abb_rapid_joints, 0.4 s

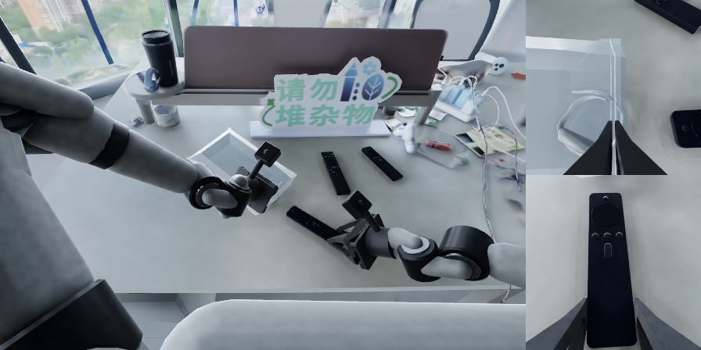R joints -3 84 -42 -140 40 14 1, 380 -119 30, 49 57 -65, 75 -66 -1, 37. L joints 53 160 58 -130 117 -12 17, 492 36 61, 58 -50 -64, -65 -76 -1, 2. Torso joints 559. Base. Camera 62 59 546, 70 -1 -71, 1 -100 2
T_ROB_R: MoveAbsJ [-3.2,84.4,-42.4,-140.3,40.1,13.9,1.2], vmax, fine, tool0;
T_ROB_R: g_MoveTo 36.8;
T_ROB_L: MoveAbsJ [53.4,160.1,57.8,-130.5,117.1,-12.2,17.3], vmax, fine, tool0;
T_ROB_L: g_MoveTo 2.1;
Set_torso [559.5];
Set_base [0.0,0.0,0.0];

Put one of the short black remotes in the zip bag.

T_ROB_R: MoveAbsJ [-3.3,84.4,-42.4,-140.3,40.1,13.7,1.2], vmax, fine, tool0;
T_ROB_R: g_MoveTo 0.3;
T_ROB_L: MoveAbsJ [53.6,160.3,57.6,-130.3,117.0,-12.4,17.3], vmax, fine, tool0;
T_ROB_L: g_MoveTo 0.0;
